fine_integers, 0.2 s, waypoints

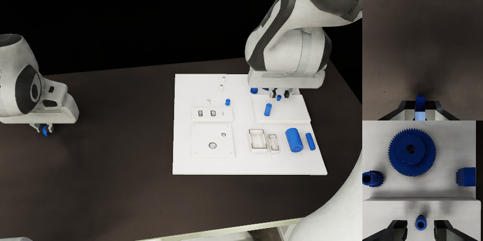R 584 -353 46, 0 1 -100, -11 -99 -1, 28. L 541 310 23, 0 -1 -100, -11 -99 1, 9. Camera -107 5 716, 68 -7 -73, -10 -99 0
58412,-35332,4573,-31299,1707,36,2840,54053,31009,2334,31306,-1681,72,898

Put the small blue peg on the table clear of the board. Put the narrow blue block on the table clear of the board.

58593,-35342,3483,-31292,1710,-31,2800,54051,31011,2336,31291,-1687,73,0
